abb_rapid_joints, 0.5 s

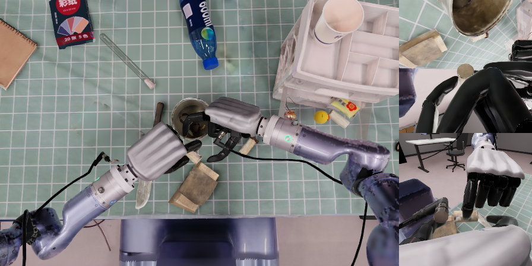R joints 68 -91 -23 -47 -99 67 83, 390 -12 167, -65 67 -36, 72 69 0, 67, tips -1 86 131, -11 140 147, -13 78 80, -33 85 79, -50 86 72. L joints -53 -87 -4 -88 87 60 10, 372 6 152, -14 -69 -71, 64 -61 47, 21, tips 13 95 115, 35 116 141, 29 86 80, 43 86 70, 61 88 61. Camera 347 -27 801, 11 2 -99, 3 -100 -2
T_ROB_R: MoveAbsJ [68.5,-90.8,-23.3,-46.8,-99.1,67.0,83.2], vmax, fine, tool0;
T_ROB_R: g_MoveTo 67.1;
T_ROB_R: Set_thumb [-1.3,85.5,131.4];
T_ROB_R: Set_index [-10.7,139.7,147.1];
T_ROB_R: Set_middle [-13.2,78.0,79.7];
T_ROB_R: Set_ring [-33.0,84.6,79.0];
T_ROB_R: Set_little [-49.7,86.3,71.8];
T_ROB_L: MoveAbsJ [-52.8,-87.0,-4.3,-88.2,87.3,60.0,10.0], vmax, fine, tool0;
T_ROB_L: g_MoveTo 20.8;
T_ROB_L: Set_thumb [12.9,95.1,115.1];
T_ROB_L: Set_index [35.1,116.3,141.3];
T_ROB_L: Set_middle [28.9,86.4,80.0];
T_ROB_L: Set_ring [43.3,85.7,69.9];
T_ROB_L: Set_little [61.4,87.7,60.6];

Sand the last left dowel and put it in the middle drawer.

T_ROB_R: MoveAbsJ [69.1,-92.3,-22.9,-48.2,-98.7,65.3,81.7], vmax, fine, tool0;
T_ROB_R: g_MoveTo 28.6;
T_ROB_R: Set_thumb [0.0,91.2,124.3];
T_ROB_R: Set_index [-12.0,127.9,146.0];
T_ROB_L: MoveAbsJ [-52.8,-87.0,-4.3,-88.2,87.3,60.1,9.9], vmax, fine, tool0;
T_ROB_L: g_MoveTo 0.0;
T_ROB_L: Set_thumb [13.0,94.9,115.4];
T_ROB_L: Set_index [35.1,115.9,141.1];
T_ROB_L: Set_little [61.5,87.7,60.6];
